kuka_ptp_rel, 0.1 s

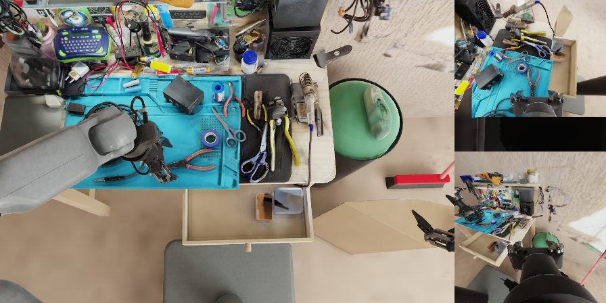R joints 41 -55 -64 123 56 -32 -51, 295 -460 208, 76 30 -58, 37 -93 1, 89. L joints 119 47 -69 -103 -69 31 35, 445 143 81, 5 -34 -94, -98 -20 3, 89. Camera 180 7 1074, 28 -1 -96, -3 -100 0

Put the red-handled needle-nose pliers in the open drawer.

L: PTP_REL {A1 -0.42, A2 1.89, A3 1.12, A4 0.29, A5 -0.27, A6 -0.21, A7 -0.54}
